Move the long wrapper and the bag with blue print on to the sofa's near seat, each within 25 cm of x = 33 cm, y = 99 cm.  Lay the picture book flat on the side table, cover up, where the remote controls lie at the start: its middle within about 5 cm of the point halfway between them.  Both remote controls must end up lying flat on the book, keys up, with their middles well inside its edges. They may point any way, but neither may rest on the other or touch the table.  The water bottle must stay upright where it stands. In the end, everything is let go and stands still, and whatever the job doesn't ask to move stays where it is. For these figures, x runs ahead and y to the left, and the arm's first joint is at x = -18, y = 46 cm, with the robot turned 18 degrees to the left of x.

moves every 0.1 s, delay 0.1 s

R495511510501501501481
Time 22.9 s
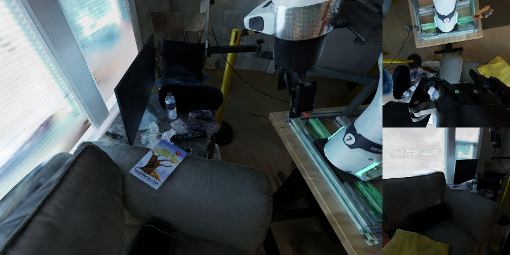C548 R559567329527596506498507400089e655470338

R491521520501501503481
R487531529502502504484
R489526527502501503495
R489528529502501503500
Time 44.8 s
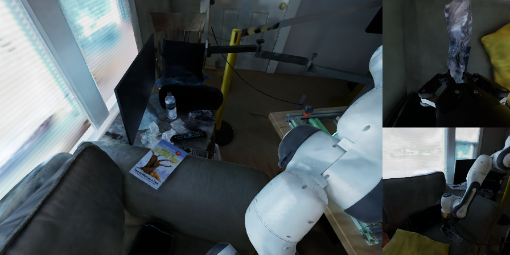C548 R512730248500600501497501400034e577582296

R499504495
R496502494
R491498492
R491497493
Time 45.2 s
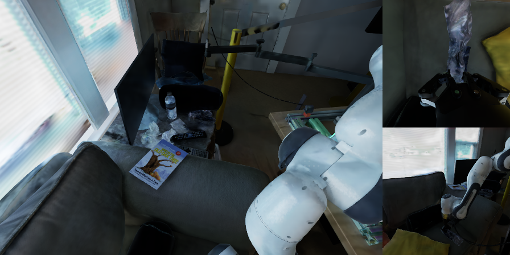C548 R514732248503600502497502400034e578584297

R491497494498499502490
R492497495
R494497497
R495497498
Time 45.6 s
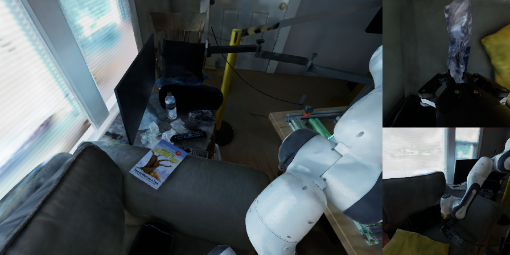C548 R513732247502600501497501400034e579585297

R497498499
R498498499
R498498499
R499498500
R499498500
hold
R500499500500500500540
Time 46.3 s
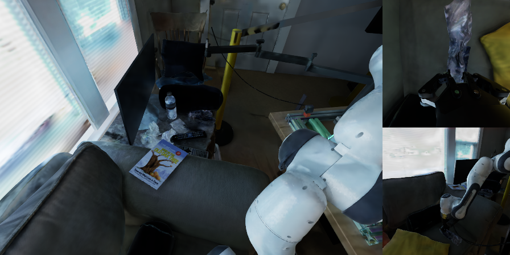C548 R512732246501600500498500400034e579585297

R500499501500500500540
R500499501500500500540
R500499501500500500532
R501499501500500500522
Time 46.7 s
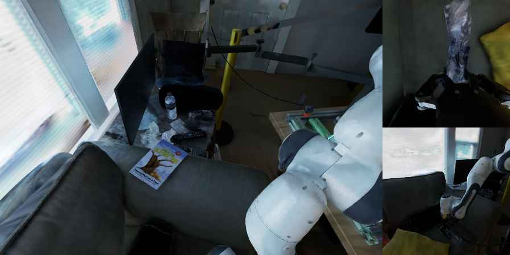C548 R512732246501600500498500400067e579585297

R501499501500500499513
R501499501
R501499502
R501499501
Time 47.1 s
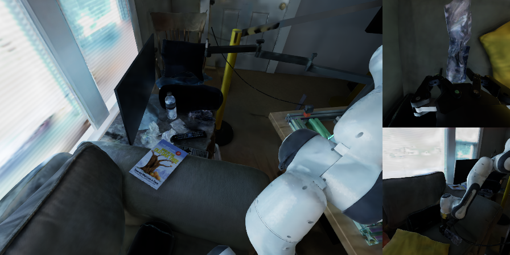C548 R512732246501600500498500400075e579585297

R502499501
R502499500
R502499500
hold
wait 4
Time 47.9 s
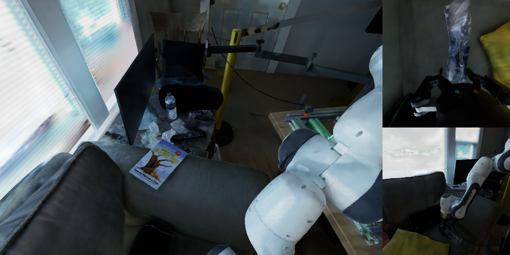C548 R512732246501600500498500400075e578585297

hold
hold
R501477503
R501453505
R504434515500500501514
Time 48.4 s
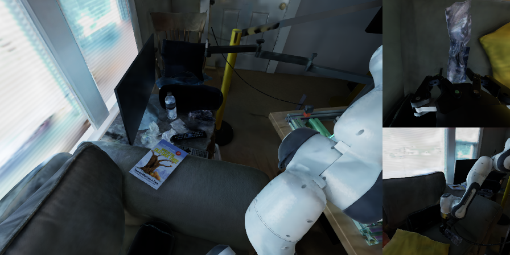C548 R511726246501600499498499400076e575575296

R508422526500500501514
R518423542502500500511
R533452547504499497500
R549464559505499495500
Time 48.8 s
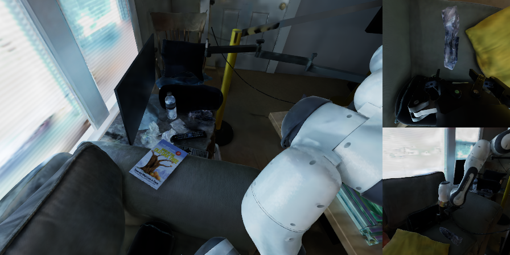C548 R508704250500600498497498400089e570554297

R547464558504499497500
R530449554
R519434553
R514427552500499503500
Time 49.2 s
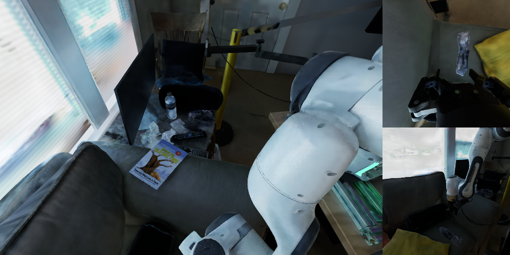C548 R518693266504600500496500400089e569533303

R513429556500499503500
R514433558500498504500
R512446554500499504500
R510457549501501505500
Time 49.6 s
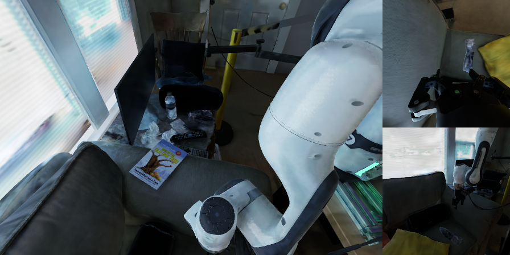C548 R523675283505600501496501400089e572515311

R506465544501502505500
R501476530501501506500
R498481530501503507500
R495483534502505508500
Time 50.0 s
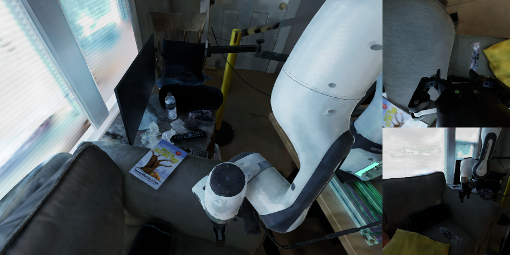C548 R527669293504600502494502400089e576506316

R494483540503507508500
R492485532502506508500
R491487532503507508500
R491488534503507508500
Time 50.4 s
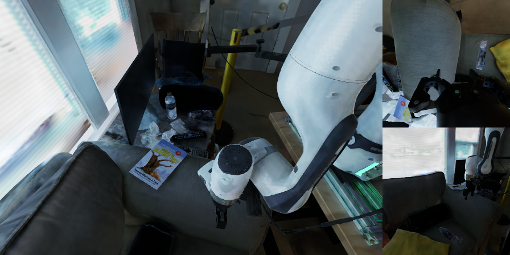C548 R529665306501600505487505401089e578501319

R491489539503508509500
R490491530503507508500
R490492531503507508500
R490493533503507508500
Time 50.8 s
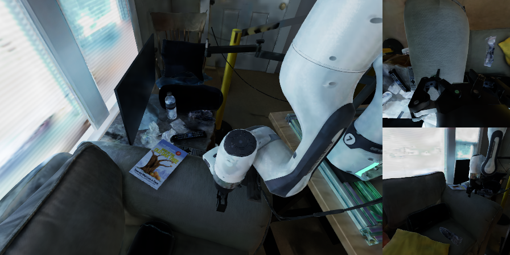C548 R530664317499600507481507402089e579500320

R489493538504508509500
R488494530503507508500
R488494531503507508500
R487494533503507508500
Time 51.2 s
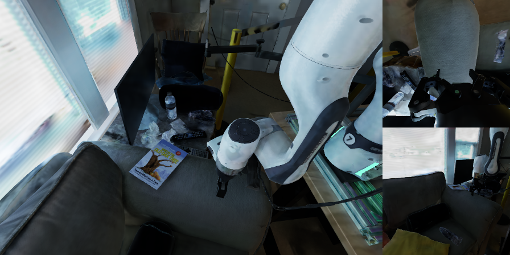C548 R532664329496599511473510404089e579499321

R487494539503508509500
R486494530503506508500
R487495532503506508500
R486496534503507508500
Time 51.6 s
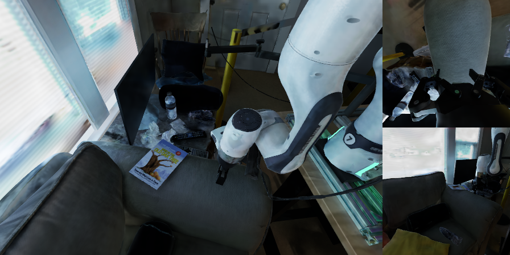C548 R533663340494599514467512406089e579499323

R486497541504508509500
R485498533503506508500
R485501535503506508500
R485503537503507509500
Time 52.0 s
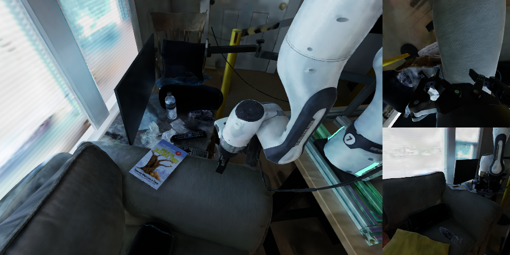C548 R535662351492598518460513409089e578499324

R485504544504508509500
R484504537503507508500
R484506539503506508500
R483507541503506509500
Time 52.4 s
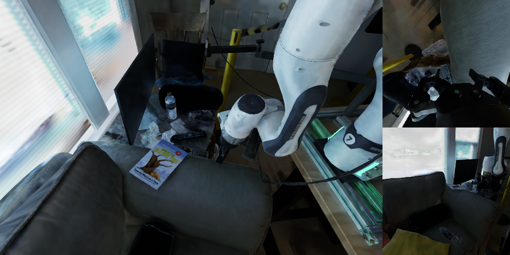C548 R537663363490597521453514413089e576502328

R483508547504507509500
R482507539504505508500
R481510540504504508500
R479512542504503508500
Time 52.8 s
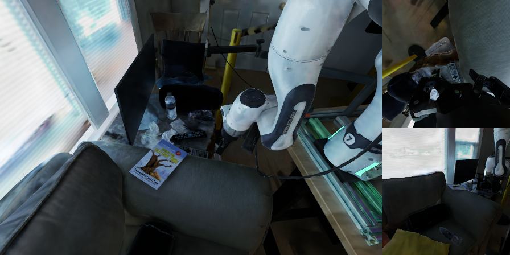C548 R539665374489596524447515417089e573505332

R478514548504503508500
R477513542503501507500
R478515544503500507500
R478516545504500508500
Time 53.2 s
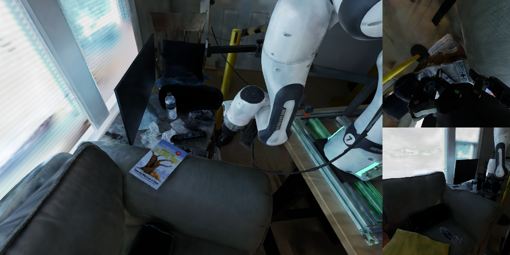C548 R540668386487596527442515420089e570510338

R478519548504500508500
R478517539503499507500
R478519541503498507500
R478520543503498507500
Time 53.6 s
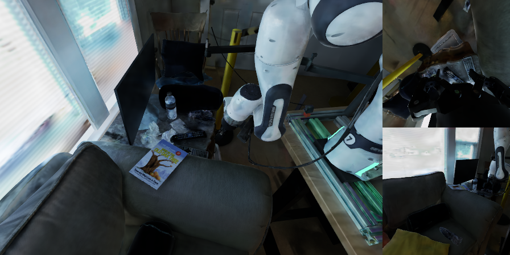C548 R540671396486595529439515422089e568515344

R479522547503499507500
R479519538503498507500
R479520539503498507500
R479521540503498507500
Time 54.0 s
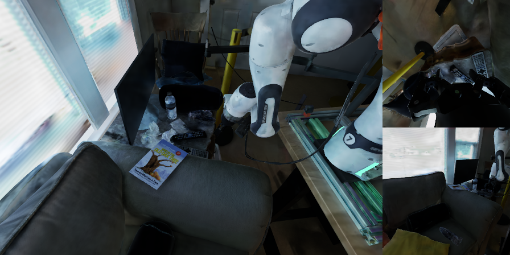C548 R541675408484593532435515425089e566522352

R479523545503498507500
R479520538502497507500
R479521540502497507500
R480522542502498507500
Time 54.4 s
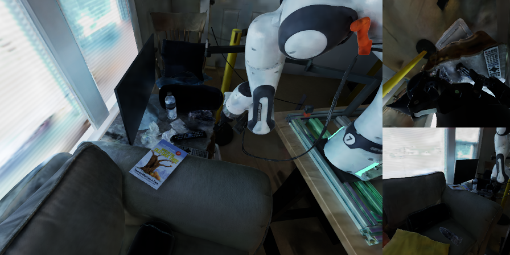C548 R542679418484593534433515427089e565527358

R480523543503498507500
R479520536502497507500
R479520532502497507500e504531528
R478518528502496507500
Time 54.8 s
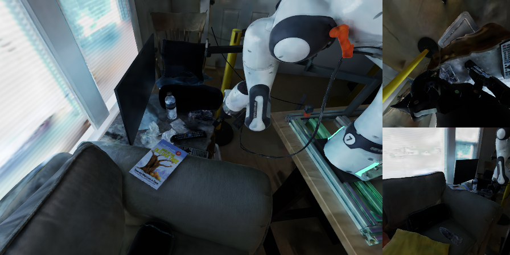C548 R542684430482592536431515430089e566533366

R478516526502496507500
R479514524502497506500
R479513521502497506500
R479512517502497506500
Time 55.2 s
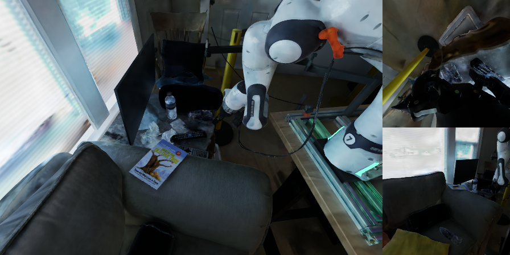C548 R542686435481591537430514430089e567536370

R479511514502496505500
R480510513502496505500
R480510513502496505500
R480510514502496505500e505517514
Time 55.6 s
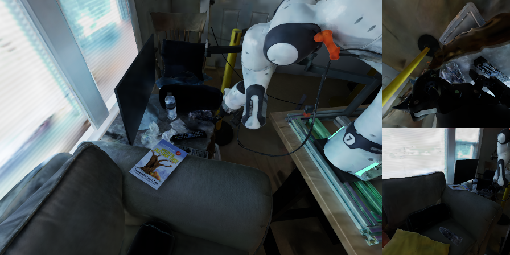C548 R542688438481591538429514431089e568538373

R481509512501496505500e505516514
R481507510501497505500
R481506508501497505500
R481505506502496505500
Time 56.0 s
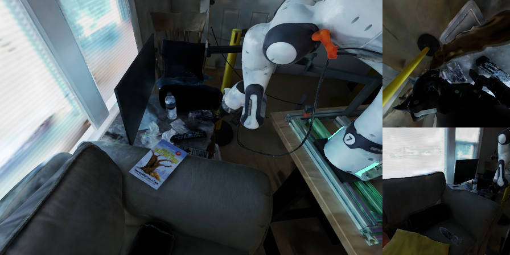C548 R542688440480590538429513431089e569539374

R480505504502496504500
R481505504502496504500
R483505504501496504500
R488504503501497503500
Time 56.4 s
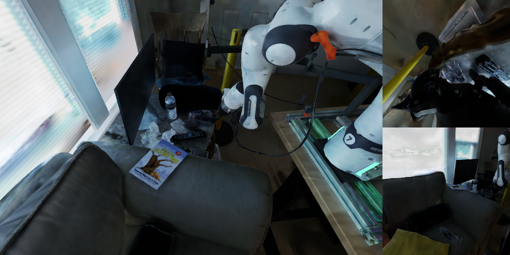C548 R539689440478590538430512430089e569541375

R493502503
R497501502
hold
R500498500
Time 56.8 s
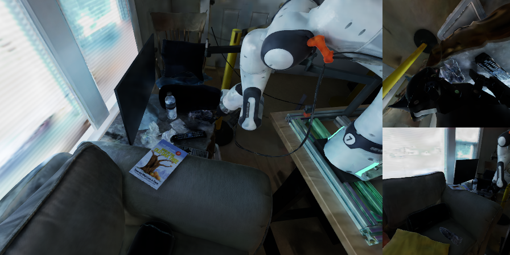C548 R537690441475589539431512429089e569543375

R501498499
R501498498
R501498498
R501498498
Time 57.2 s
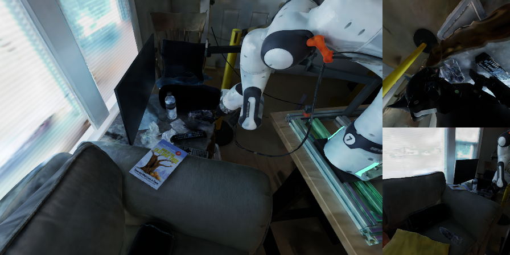C548 R537690441475589538431512428089e569543375

R501498498
R501498498
R501498498
R501498498
R501498498
R501498498
R501498498
R501498499
R501499499
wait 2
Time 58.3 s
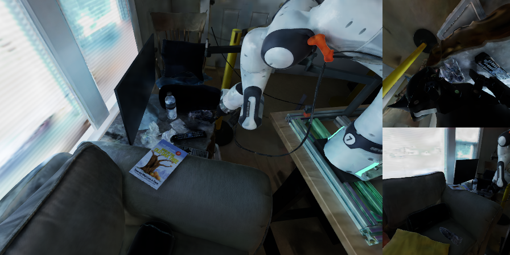C548 R537689441475589538431511429089e569542375

hold
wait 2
R497510508496501501500
R494519515492501501500
R494519517492501501500
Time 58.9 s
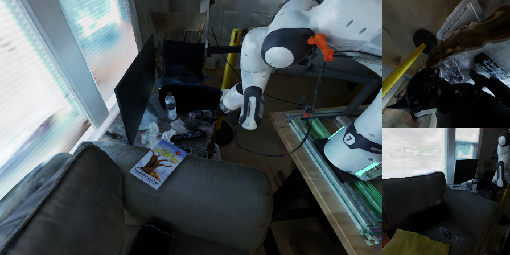C548 R537692440475591534431508428089e571543379

R493521524495501502500
R492522523497501502500
R491526517
R491525511
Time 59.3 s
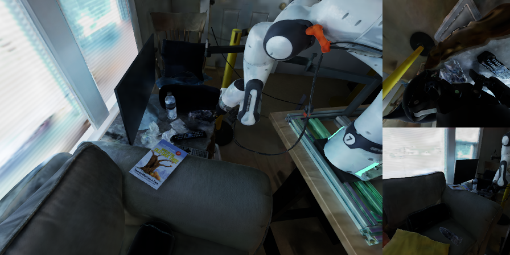C548 R536694445474592531430504429089e575544386

R492525510
R493524509
R494523510
R495522510
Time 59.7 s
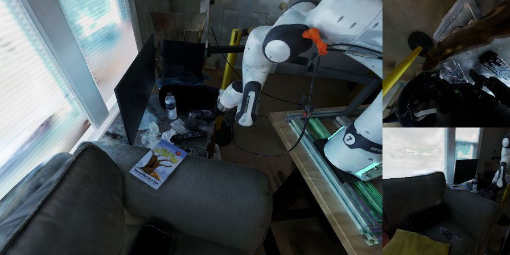C548 R534698446474592530430504429089e576548388

R496522511
R496522511
R496521510
R497518508
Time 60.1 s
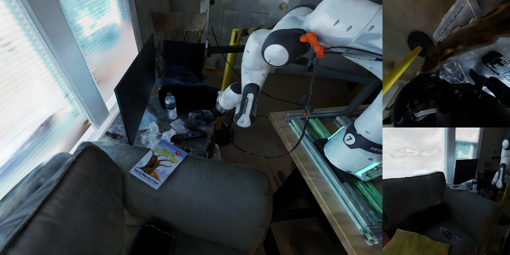C548 R533701447474592531430504429089e577551388

R498515507
R499513506
R499512506
R499511506
